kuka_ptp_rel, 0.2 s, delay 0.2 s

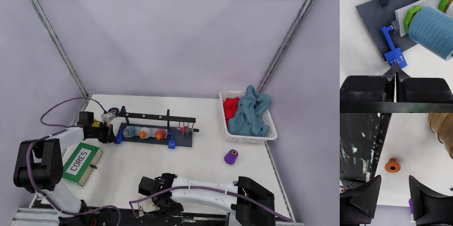R joints 74 94 62 -58 1 -36, 94 -71 61, 2 1 -100, 94 35 2, 57. L joints 7 102 59 -17 35 21, 387 265 45, 48 -52 -71, -47 -83 29, 0. Camera -73 -54 849, 63 3 -77, 5 -100 0

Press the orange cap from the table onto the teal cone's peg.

R: PTP_REL {A1 0.00, A2 0.20, A3 0.25, A4 -0.21, A5 -0.04, A6 -0.02}
R: GRIP(57.7)
